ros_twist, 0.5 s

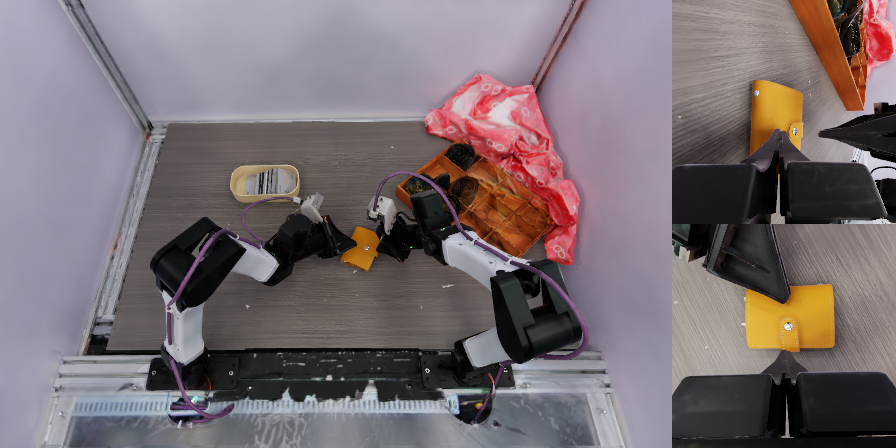R 282 -124 59, 29 71 -64, 90 -43 -6, 0. L 312 -54 37, 54 -75 -38, -25 -58 78, 0. Camera -158 -29 966, 49 1 -87, -1 -100 -2

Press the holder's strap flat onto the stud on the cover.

right_twist: {linear: {x: -0.016, y: -0.030, z: 0.019}, angular: {x: 0.00, y: 0.00, z: 0.01}}
right_gripper: {position: 0.000}
left_twist: {linear: {x: 0.000, y: 0.000, z: 0.000}, angular: {x: 0.00, y: 0.00, z: 0.00}}
left_gripper: {position: 0.000}
